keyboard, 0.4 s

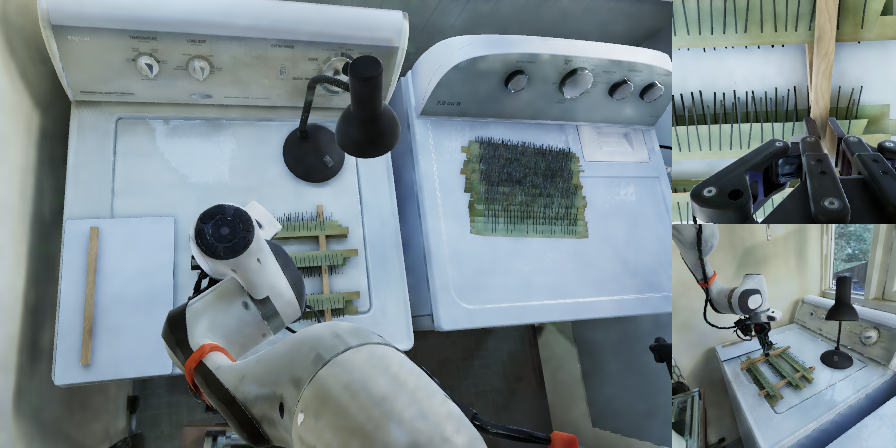R -26 834 126, 0 100 3, -100 0 -5, 12. Camera 875, 20 95 26, 98 -21 0

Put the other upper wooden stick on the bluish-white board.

> r1 x12
